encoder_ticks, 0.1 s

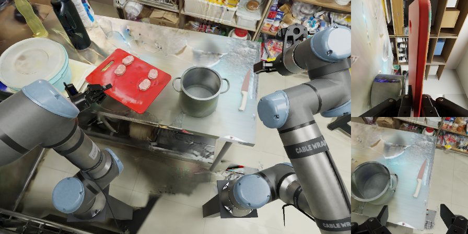R joints -72 -54 -111 -78 81 16, 374 -391 428, 48 -1 -88, 0 -100 1, 88. L joints -44 -96 -130 -135 12 89, 467 242 212, 56 -83 0, 0 0 100, 9. Camera -116 -42 1022, 46 -2 -89, -2 -100 1
1231,1438,788,1157,2970,2229,88,1544,961,571,517,2182,3065,9

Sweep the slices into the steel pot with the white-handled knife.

1231,1438,788,1157,2970,2229,88,1525,965,602,482,2186,3065,0
